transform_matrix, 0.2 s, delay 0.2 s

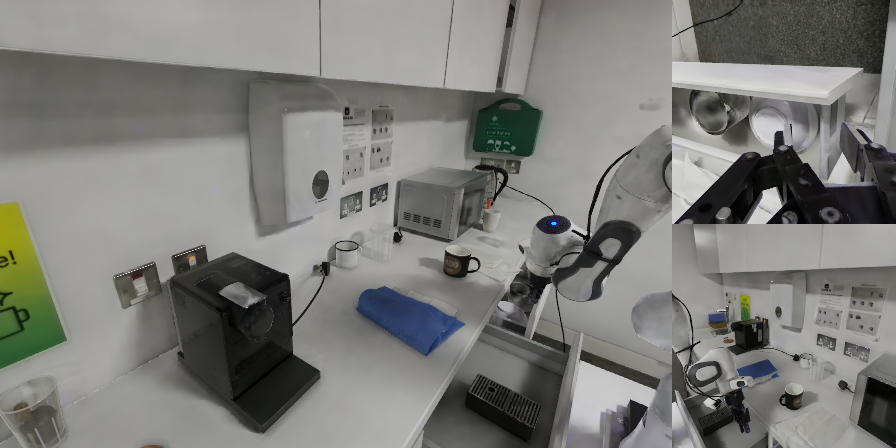R 313 -314 17, 3 -50 -87, 1 87 -50, 41. Camera 230 783 594, 60 -72 -35, -76 -64 0
matrix: -0.999 0.013 0.035 0.313 -0.006 0.869 -0.495 -0.314 -0.037 -0.495 -0.868 0.017; gripper: 0.041

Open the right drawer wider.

matrix: -0.997 0.000 0.078 0.331 -0.021 0.961 -0.277 -0.386 -0.075 -0.278 -0.958 -0.005; gripper: 0.040
